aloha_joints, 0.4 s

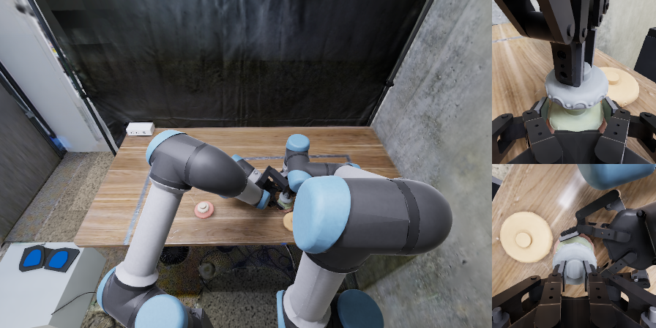R joints -184 -82 122 -131 -90 -129, 469 -149 99, 0 0 -100, 82 58 0, 20. L joints -211 -44 104 -153 -155 87, 471 -145 35, -46 -78 -43, -86 50 0, 62. Camera -121 44 930, 68 -2 -74, -3 -100 0
[-3.690, -0.762, 1.809, -2.662, -2.705, 1.517, 0.73, -3.211, -1.425, 2.131, -2.280, -1.569, -2.258, 0.23]

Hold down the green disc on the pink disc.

[-3.690, -0.762, 1.809, -2.662, -2.705, 1.517, 0.26, -3.305, -1.597, 2.387, -2.364, -1.569, -2.432, 0.00]
